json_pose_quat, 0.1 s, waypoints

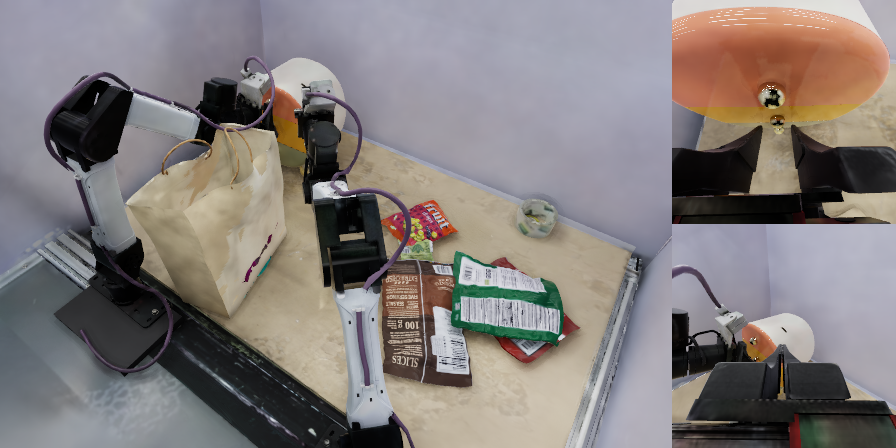R 492 184 279, 66 66 34, 71 -71 -1, 0. L 497 333 145, 92 2 -39, 2 -100 0, 44. Camera -184 -364 819, 56 39 -73, 58 -82 0
{"right": {"position": [0.492, 0.184, 0.279], "rotation": [0.316, -0.529, -0.218, -0.757], "gripper": 0.000}, "left": {"position": [0.497, 0.333, 0.145], "rotation": [0.007, -0.833, -0.009, -0.553], "gripper": 0.044}}

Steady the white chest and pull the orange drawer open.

{"right": {"position": [0.536, 0.221, 0.250], "rotation": [0.305, -0.567, -0.233, -0.729]}, "left": {"position": [0.475, 0.333, 0.175], "rotation": [0.005, -0.841, -0.008, -0.541]}}
